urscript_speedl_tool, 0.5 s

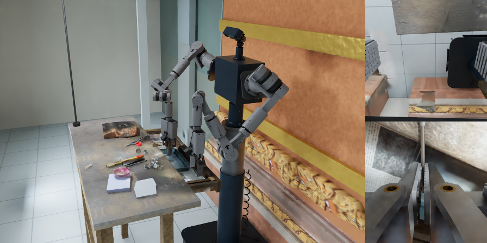R -74 823 1743, 0 100 0, -71 0 71, 3. L 57 723 1341, -1 100 -2, -31 1 95, 81. Camera 836, 0 34 94, 100 0 0

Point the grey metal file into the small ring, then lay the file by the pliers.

speedl(in_tool([-0.027, 0.000, -0.037, 0.00, 0.00, 0.00]), a=5) # right
rq_move(255) # right
speedl(in_tool([0.000, 0.000, 0.000, 0.00, 0.00, 0.00]), a=5) # left
rq_move(0) # left
